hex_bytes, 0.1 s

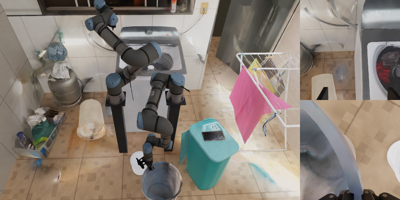R 19 1746 799, 8 99 -12, -55 14 82, 7. L -335 845 1572, -1 88 48, 100 1 1, 88. Camera 2107, 1 73 68, 100 -1 0

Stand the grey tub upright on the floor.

80080080B7FF7F6800FFE800800800800800800000
